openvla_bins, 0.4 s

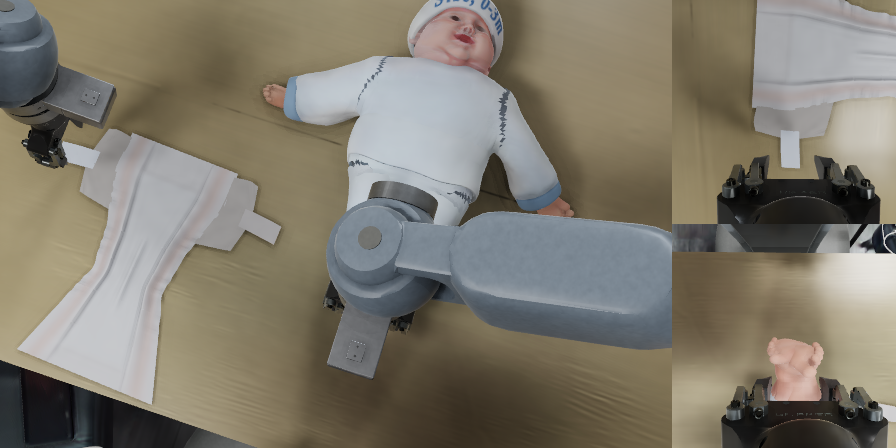R 34 105 960, -2 26 97, -95 -30 6, 52. L -339 -103 1069, -10 20 98, -30 93 -22, 51. Camera 1090, 0 -20 -98

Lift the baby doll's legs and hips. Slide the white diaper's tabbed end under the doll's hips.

128 128 128 128 128 128 28 121 127 125 131 128 122 128
